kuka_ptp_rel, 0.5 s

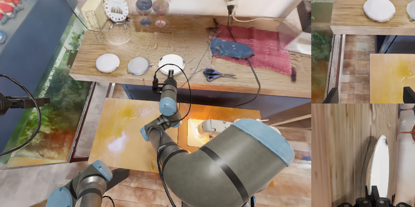R joints -52 -121 -117 26 54 -71, 703 -117 183, 91 -1 -41, 41 0 91, 4. L joints -45 -54 -109 -86 72 40, 375 374 432, 48 0 -88, 3 -100 1, 88. Camera 235 -103 843, 36 8 -93, 10 -99 -5

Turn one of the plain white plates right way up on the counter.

R: PTP_REL {A1 0.07, A2 0.56, A3 -0.22, A4 -0.29, A5 -0.05, A6 0.00}
R: GRIP(20.2)
